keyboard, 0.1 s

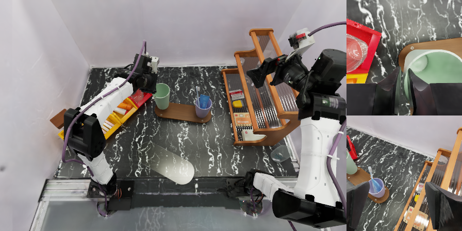R 289 438 448, -43 17 89, 90 0 43, 89. L -108 676 551, 25 75 61, 96 -9 -28, 6. Camera 849, -2 86 51, 100 2 0

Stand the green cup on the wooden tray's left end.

L> x6
